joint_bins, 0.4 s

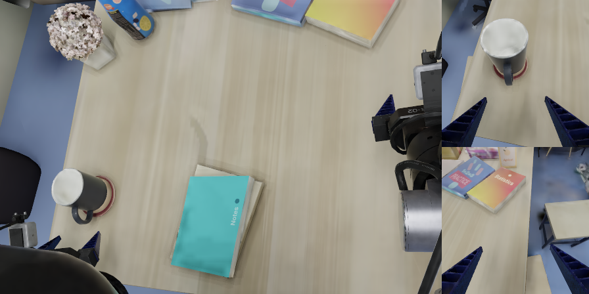R joints 1 -8 0 -120 -14 57 -96, 442 -221 137, 80 12 -59, 15 -99 0, 103. L joints 53 60 -7 -129 -26 29 8, 184 414 88, 67 15 -73, 17 -98 -4, 90. Camera 150 -202 866, 25 38 -89, 11 -93 -36

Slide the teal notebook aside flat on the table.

128 128 128 128 128 128 128 255 78 184 92 100 206 183 149 194
